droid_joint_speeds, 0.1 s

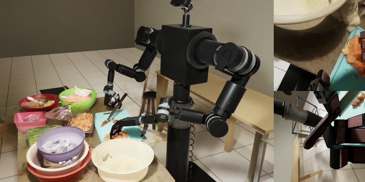R joints 107 -66 -79 -96 25 107 28, 334 -415 122, 23 84 -50, -50 -34 -80, 0, tips -18 94 159, -26 127 155, -16 94 83, -13 113 60. L joints 66 94 124 77 126 41 54, 413 22 67, -52 -60 -61, -84 24 48, 117, tips -35 -91 164, 57 -215 209, 53 -241 183, 46 -262 153. Torso joints 146. Base. Camera 1063 1359 926, -42 -84 -34, -90 44 0

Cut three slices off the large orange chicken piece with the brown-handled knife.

[-0.01, -0.41, -0.17, -0.36, -0.45, 0.05, 0.69, 1.00, 0.000, 0.000, 0.000, 0.000, 0.000, 0.000, 0.000, 0.000, 0.000, 0.000, 0.000, 0.000, 0.00, 0.00, 0.00, 0.00, 0.00, 0.00, 0.00, 0.04, 0.000, 0.000, 0.000, 0.000, 0.000, 0.000, 0.000, 0.000, 0.000, 0.000, 0.000, 0.000, 0.000, 0.000, 0.000, 0.00]
